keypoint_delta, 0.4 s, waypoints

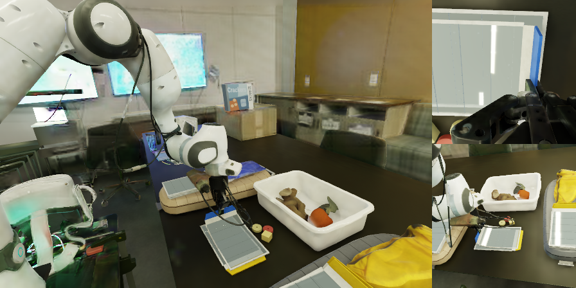R -15 491 710, 1 100 1, -41 0 91, 4. Camera 546, -2 29 96, 100 7 0

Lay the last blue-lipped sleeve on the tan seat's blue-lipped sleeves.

R492356494496500501500500492
